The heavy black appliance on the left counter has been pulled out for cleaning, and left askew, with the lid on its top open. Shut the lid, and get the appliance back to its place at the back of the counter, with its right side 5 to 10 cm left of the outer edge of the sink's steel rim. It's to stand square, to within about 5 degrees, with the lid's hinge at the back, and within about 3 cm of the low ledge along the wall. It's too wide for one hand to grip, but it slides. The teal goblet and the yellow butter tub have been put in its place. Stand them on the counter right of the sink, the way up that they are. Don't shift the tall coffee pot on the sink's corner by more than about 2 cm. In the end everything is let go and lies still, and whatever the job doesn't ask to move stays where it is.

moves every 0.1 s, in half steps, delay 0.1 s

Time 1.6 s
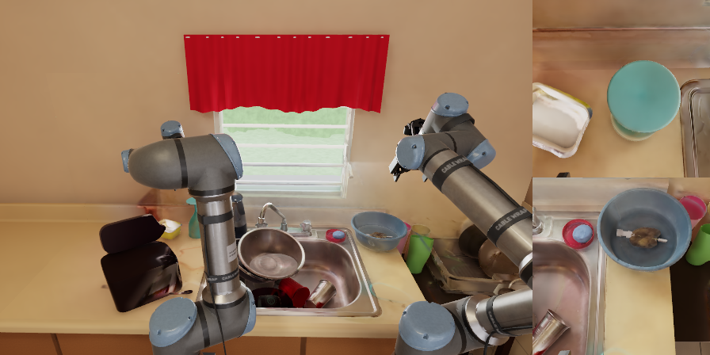C523 R617612499500587550600501499087 L423660576501594535600499498087

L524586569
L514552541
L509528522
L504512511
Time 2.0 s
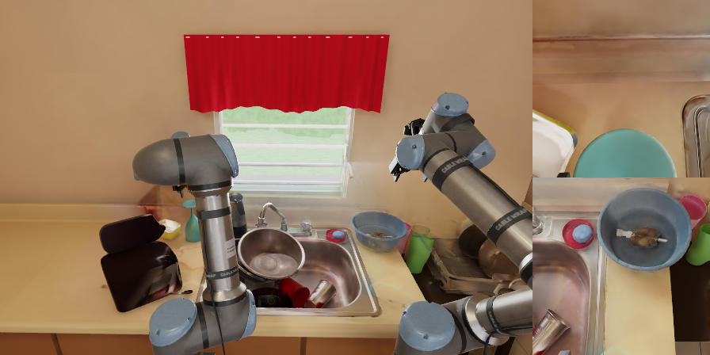C523 R617612499500587550600501499087 L426671584501594534600500497087

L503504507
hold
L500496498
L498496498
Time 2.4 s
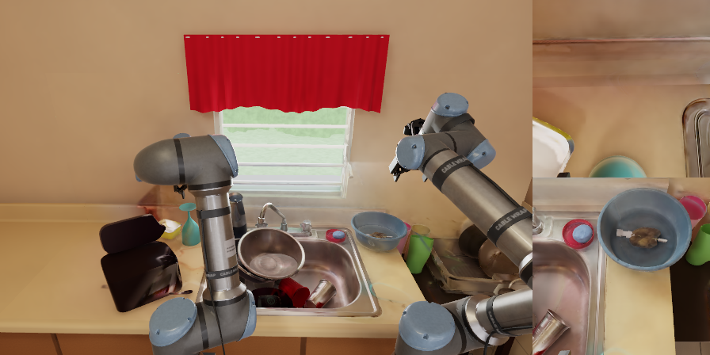C523 R617612499500587550600501499087 L426672586501594534600500497087

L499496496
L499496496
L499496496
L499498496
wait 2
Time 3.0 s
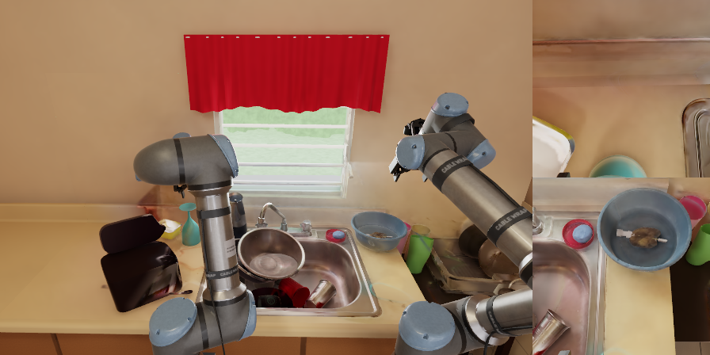C523 R617612499500587550600501499087 L426671585501594534600500497087

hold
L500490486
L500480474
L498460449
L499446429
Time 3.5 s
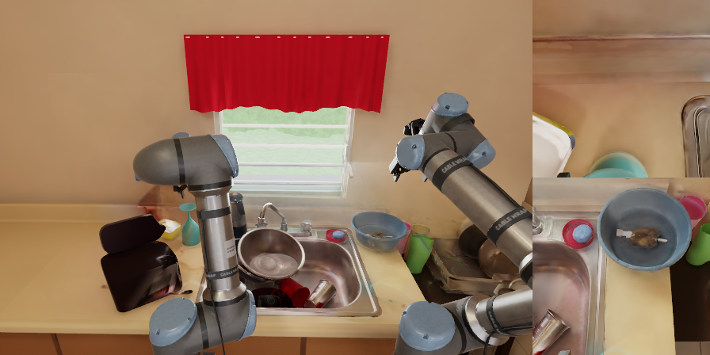C523 R617612499500587550600501499087 L426670583501594534600500497087

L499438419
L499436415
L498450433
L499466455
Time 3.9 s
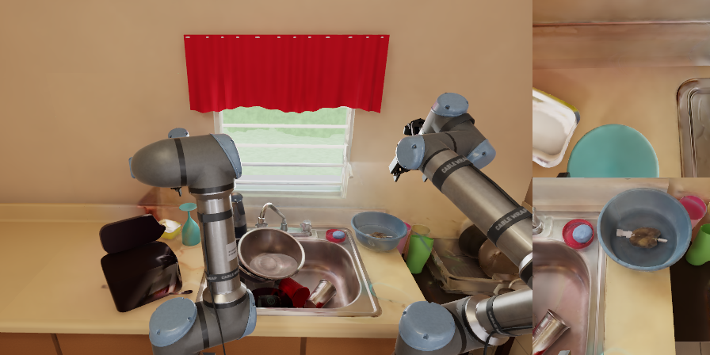C523 R617612499500587550600501499087 L426662573501594534600500497087

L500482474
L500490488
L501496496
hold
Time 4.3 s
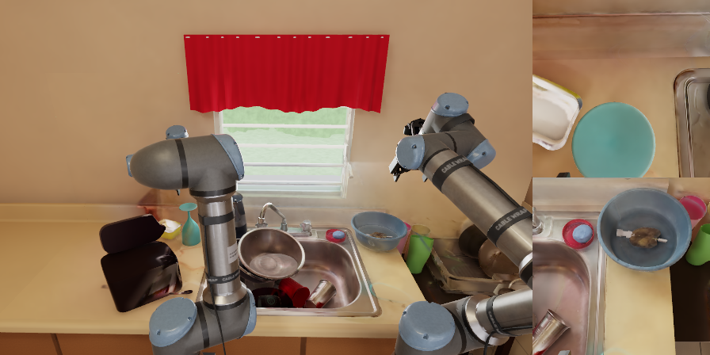C523 R617612499500587550600501499087 L426660570501594534600500497087

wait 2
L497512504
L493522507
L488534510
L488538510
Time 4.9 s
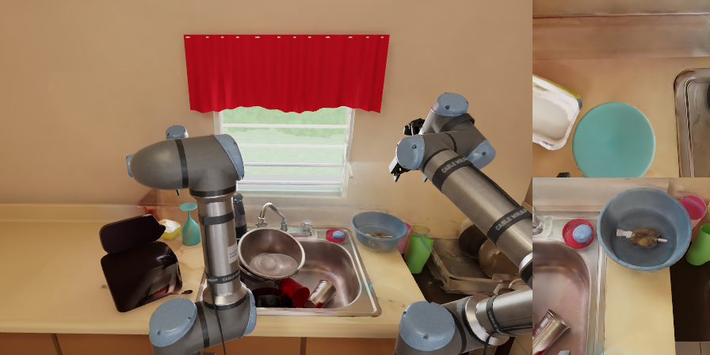C523 R617612499500587550600501499087 L426661570501594534600500497087

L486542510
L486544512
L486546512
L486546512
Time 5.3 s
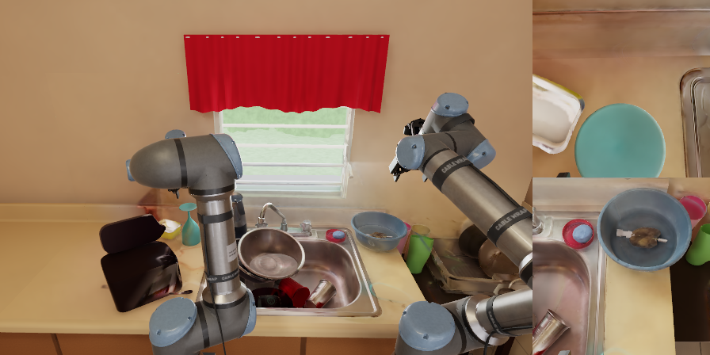C523 R617612499500587550600501499087 L424666572501594534600500497087

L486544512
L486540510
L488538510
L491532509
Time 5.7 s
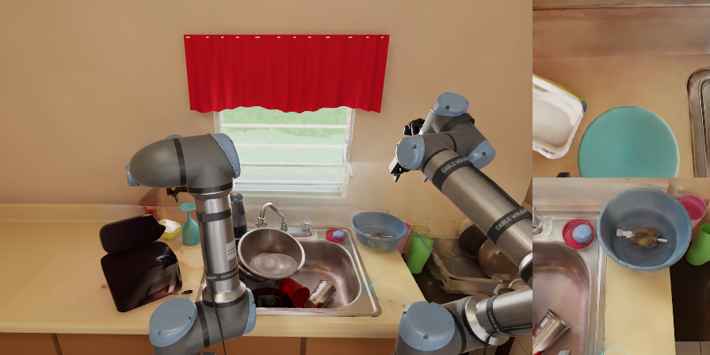C523 R617612499500587550600501499087 L422670573501594534600500497087

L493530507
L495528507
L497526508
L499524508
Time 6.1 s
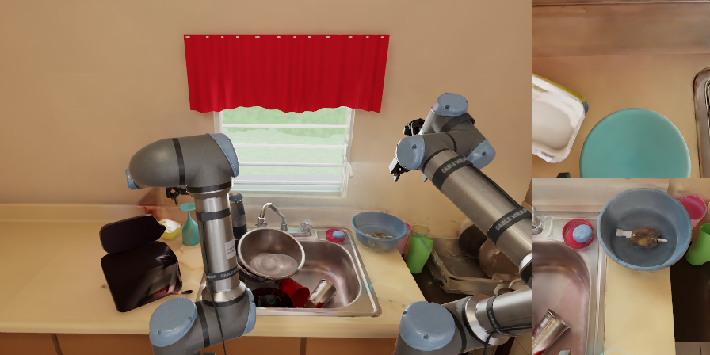C523 R617612499500587550600501499087 L422673574501594534600500497087

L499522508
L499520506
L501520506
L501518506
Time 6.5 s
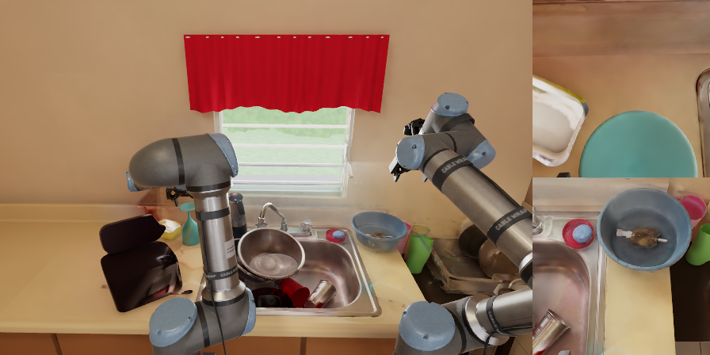C523 R617612499500587550600501499087 L421676575501594534600500497087

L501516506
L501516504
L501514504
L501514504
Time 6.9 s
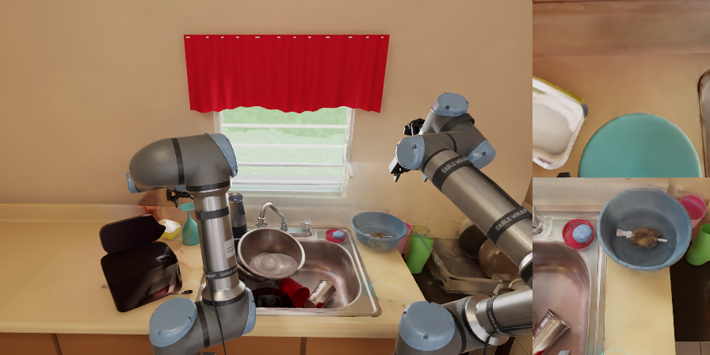C523 R617612499500587550600501499087 L421677575501594534600500497087

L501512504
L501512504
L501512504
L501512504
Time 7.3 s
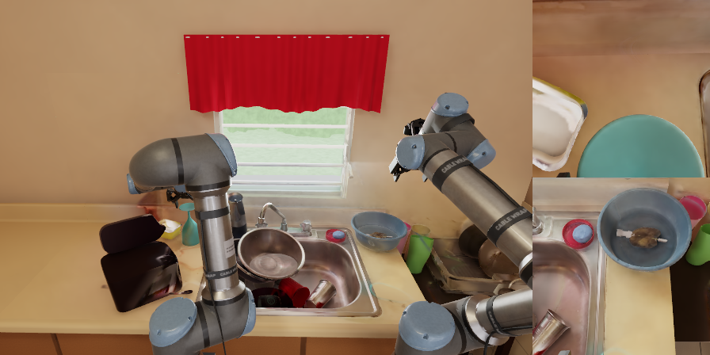C523 R617612499500587550600501499087 L421678576501594534600500497087

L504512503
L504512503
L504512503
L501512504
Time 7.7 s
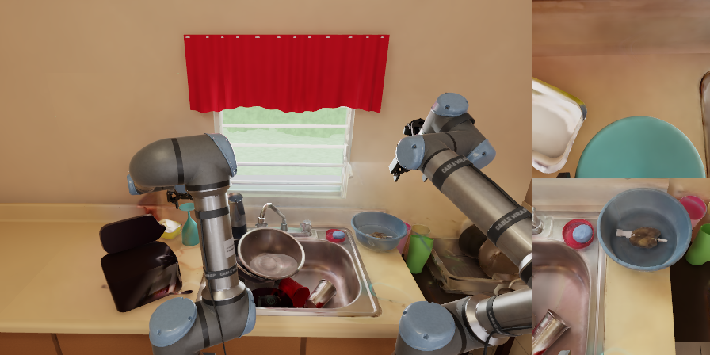C523 R617612499500587550600501499087 L421679576501594534600500497087

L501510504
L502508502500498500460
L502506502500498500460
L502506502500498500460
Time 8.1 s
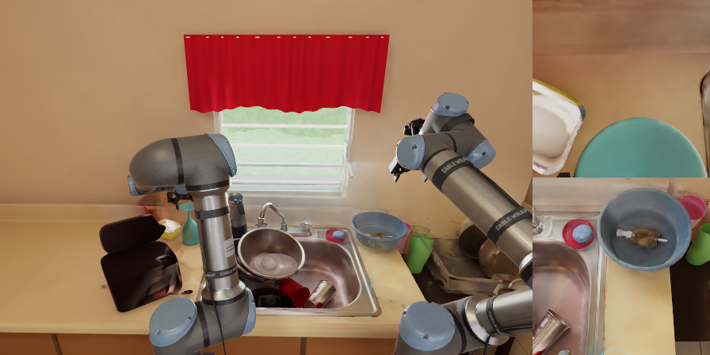C523 R617612499500587550600501499087 L421680576501594534600500498087

L502504500
L500504500500500500460
L500504498500500500460
L500504498500500500460
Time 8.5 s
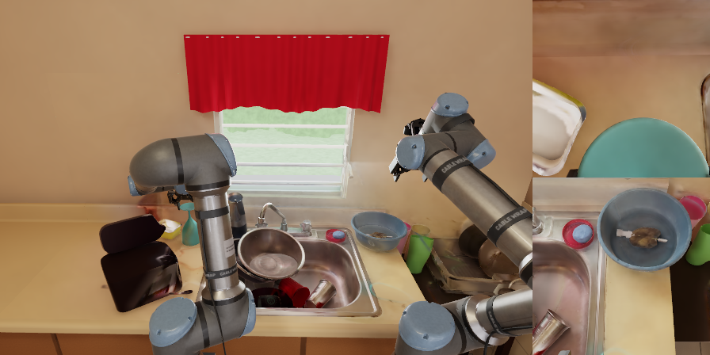C523 R617612499500587550600501499087 L421680576500594535600500498077

L500504498
L500504498
L500504498
L500504498
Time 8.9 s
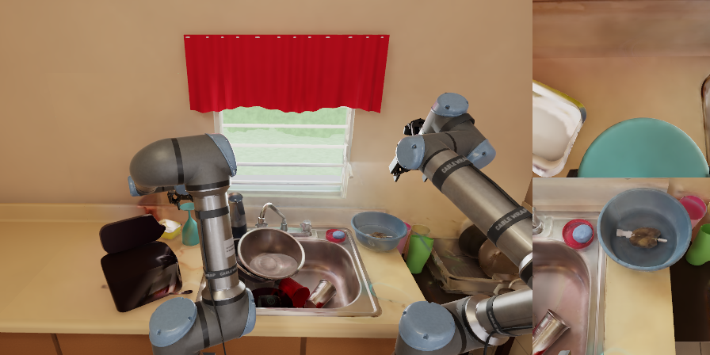C523 R617612499500587550600501499087 L421680577500594535600500498077

L500504498
L500504498
L501504496
L501504496
L501504496
L501504496
L501504496
L501504496
R511486496500504500500 L503476494
R522470491500508500500 L503448494
R537446484502516498500 L520410475498504500490
R550428478502522498500 L535374461500506500490
R561416473502526498500 L559366434500510500490
R567406470504528499500 L578368413500512500490
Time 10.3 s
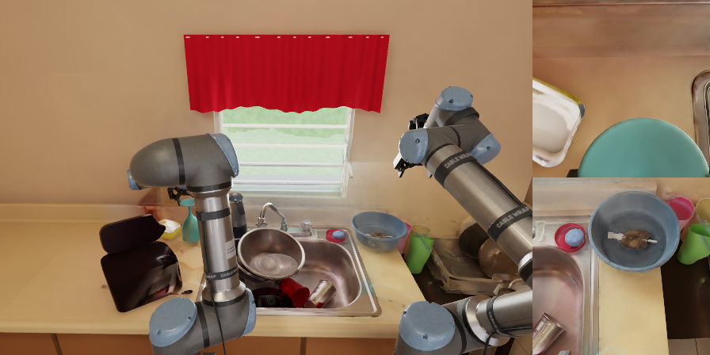C523 R622606497504586550600500492087 L424670573501594534600500497077

R552426476502522498500 L566400425500510500490
R554424476502522498500 L576410415500512500490
R554422476502522498500 L581412408500512500490
R561414473502526498500 L591406395500514500490
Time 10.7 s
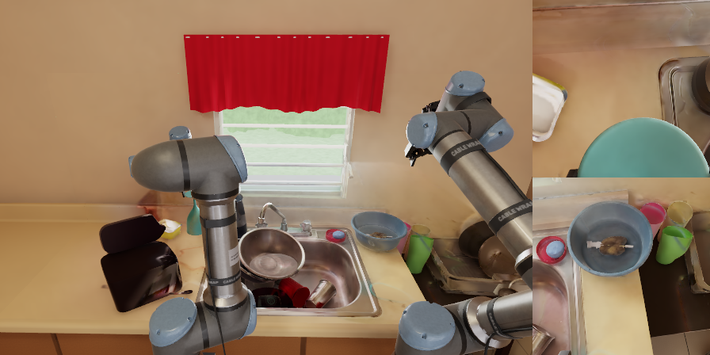C523 R629596494509586551598500483087 L433657564502594534600500493077

R567408470504528499500 L601400386500516498490
R552428476502522498500 L579422409500512498490
R554426476502522498500 L581420408500512498490
R555424474502522498500 L584418404500514500490
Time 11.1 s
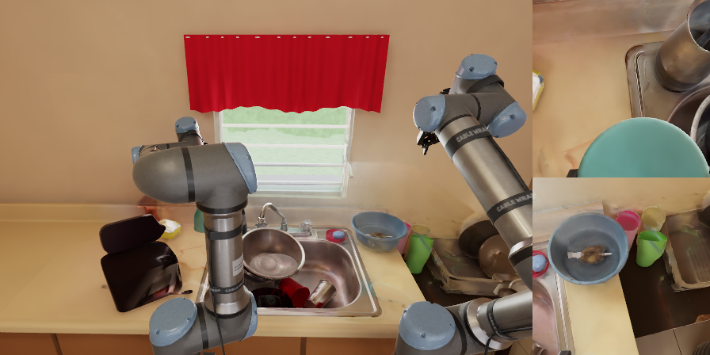C523 R636586491515585551596500473087 L444647552505594534599500487077

R561414473502526498500 L593410395500514500490
R567408470504528499500 L601402384500516500490
R552426476502522498500 L579424409500512500490
R554424476502522498500 L582422406500512500490
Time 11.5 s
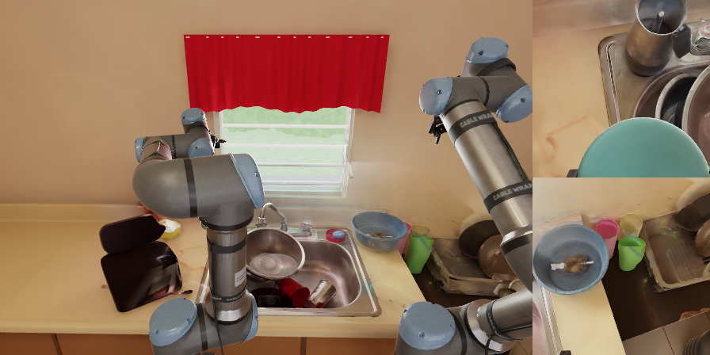C523 R643576488521584550593499463087 L455636539507594533598499481077

R555422474502522498500 L584418404500514500490
R561414473502526498500 L594410393500514500490
R565408470504528499500 L601400386500516500490
R552428476502522500500 L579420409500512500490
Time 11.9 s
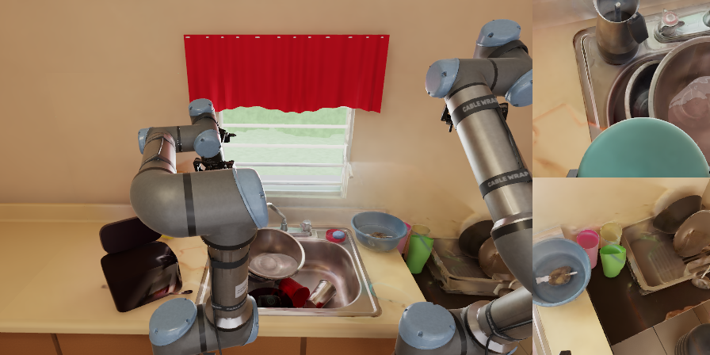C523 R649567485526584549589499454087 L465627528509594532597499476077

R554426476502522500500 L579418407500512500490
R557422475502522498500 L582416404500512500490
R561414473502526498500 L592408393500514500490
R565408470504528499500 L599400384500514500490
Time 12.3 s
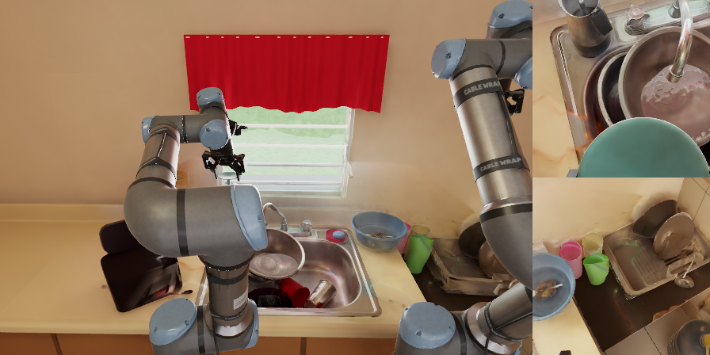C523 R656557482530583547584500446087 L475617517510594532596499471077

R552428476502522498500 L577422409500512500490
R552428476502522498500 L577422409500512500490
R552428476502522498500 L577420407502512500490
R542442480502516498500 L560436426502510500490
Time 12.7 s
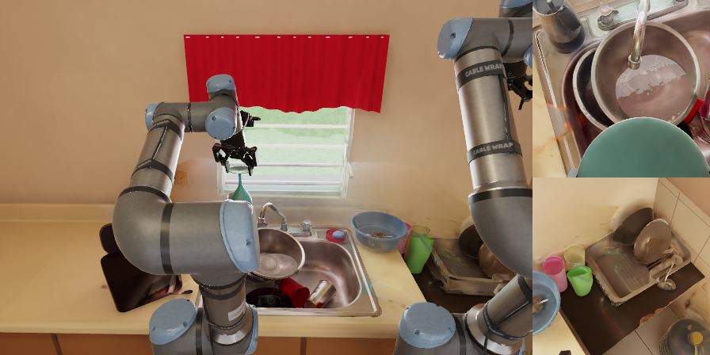C523 R663548479536582544578500438087 L485608505512594531594499466077

R530460487502512500500 L543454446502506500490
R517476493500508500500 L525472468
R509488495 L513484484
R504494499 L506490491
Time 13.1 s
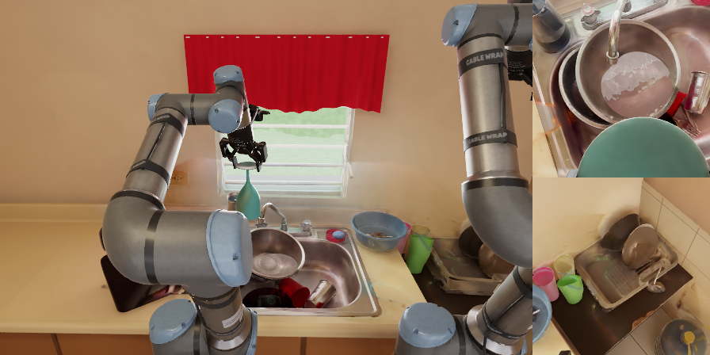C523 R666543477538582543575500434087 L490603499513594531593499464077

L503492494
L501494496
hold
hold
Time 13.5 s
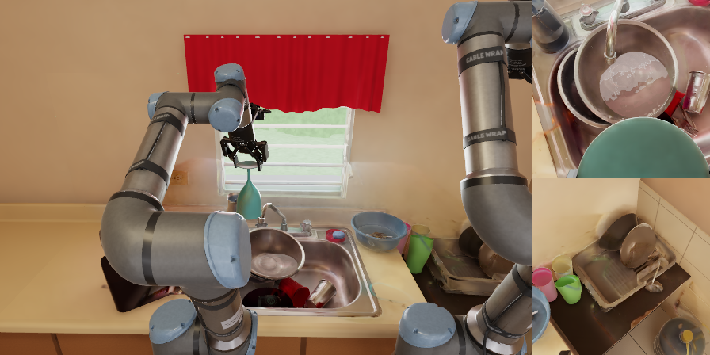C523 R667543477538582543575500434087 L491602499513594531593499464077

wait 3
L505502509
L518502527500504500490
L544504557500508500490
L577508591500512500490
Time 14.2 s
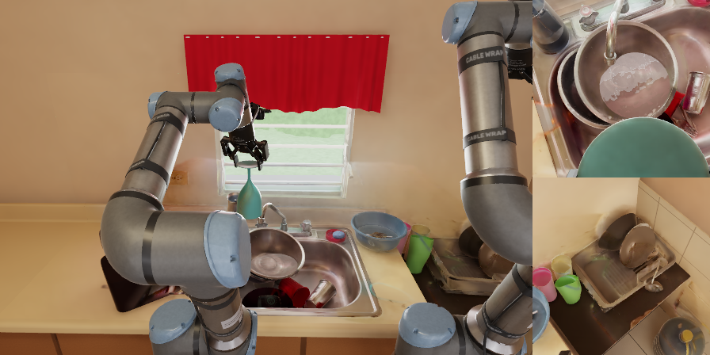C523 R667543477538582542575500433087 L492602500513594531593499463077

L618518624498518500490
L664534651498522500490
L715556667500526500490
L680552632500520500490
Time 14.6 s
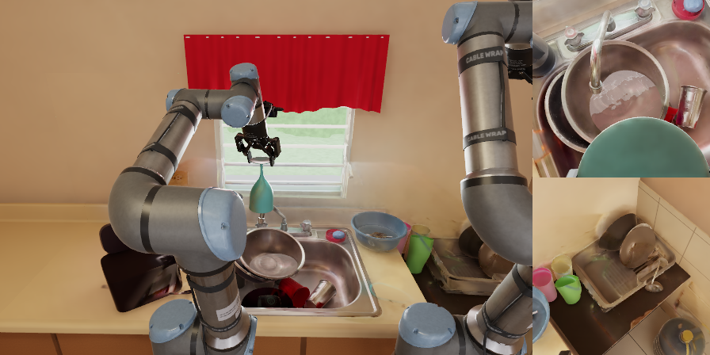C523 R667543477538582543575500433087 L506604516515594530590499456077

L720576630500522500490
L762602620500524500490
L718588593500520500490
L764618582500524500490
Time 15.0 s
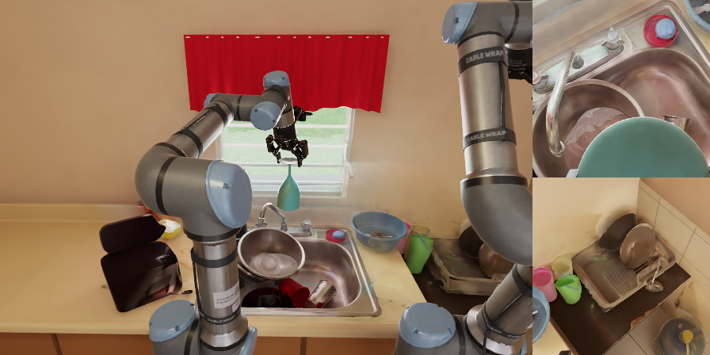C523 R667543477538582543575500434087 L533613532518594528585499448077

L700592554500518500490
L749624541502520500490
L690598526502516500490
L741634510502518500490
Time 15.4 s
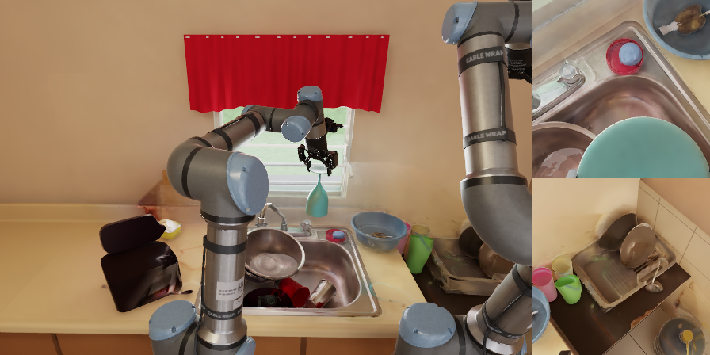C523 R667543477538582543575500434087 L560626538520594527581499441077

L686606503500514500490
L731640484500518500490
L677608483500514500490
L710638462500516500490
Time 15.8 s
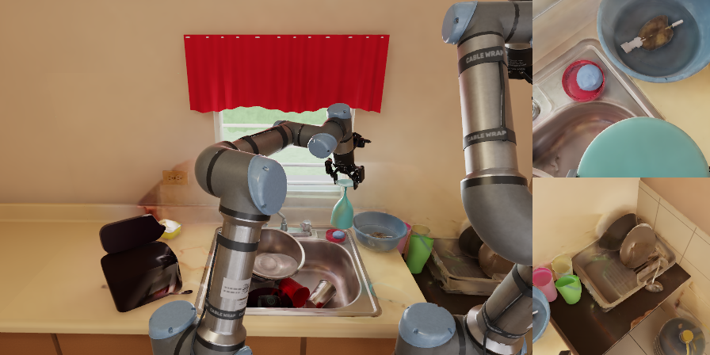C523 R667543477538582543575500434087 L585640539522594526576500435077

L725656444500516500490
L682628450500514500490
L682634438500514500490
L658622438502512500490
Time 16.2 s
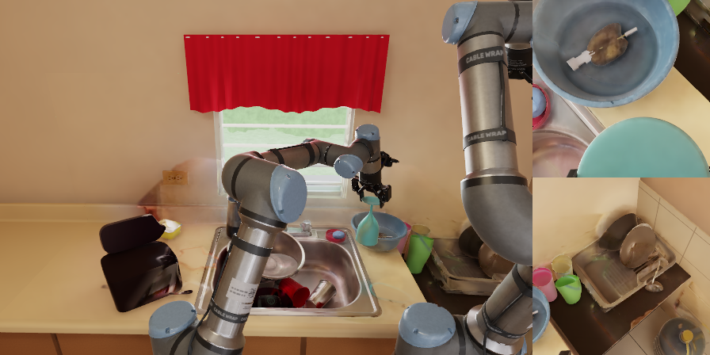C523 R667543477538582543575500434087 L608656533524594524572500431077

L628602445502510500490
L592574458500506500490
L557546473
L531526485
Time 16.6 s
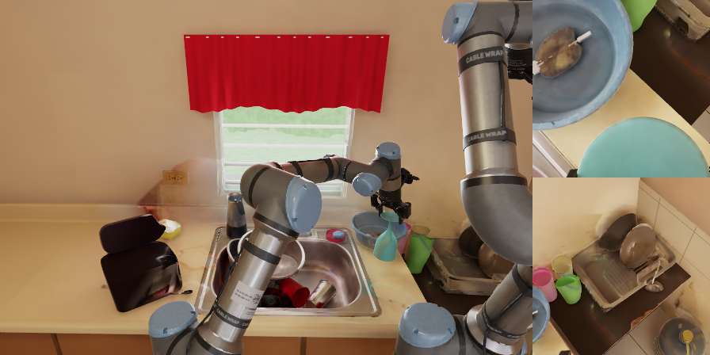C523 R667543477538582543575500434087 L623667527524594524569500428077

L515514492
L509508495
L505506497
L503504496
